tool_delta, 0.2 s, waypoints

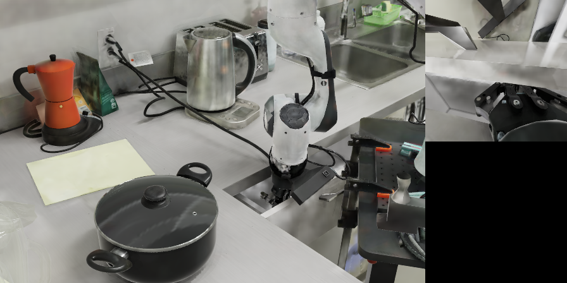R 187 876 1168, 1 97 25, -74 17 -65, 15. Camera 751, 0 50 87, 100 0 0

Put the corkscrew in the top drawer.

R501508518493503502485
